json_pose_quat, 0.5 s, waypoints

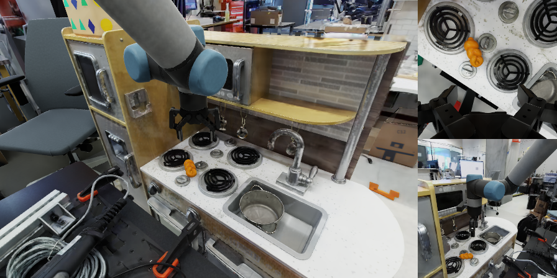R 587 91 169, 0 1 -100, 61 -79 -1, 85. Camera 198 -313 524, 62 57 -54, 65 -76 -4
{"arm": {"position": [0.587, 0.091, 0.169], "rotation": [0.004, -0.947, -0.320, 0.001], "gripper": 0.085}}

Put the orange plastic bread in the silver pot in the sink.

{"arm": {"position": [0.590, 0.132, 0.076], "rotation": [0.002, -0.894, -0.448, -0.001]}}
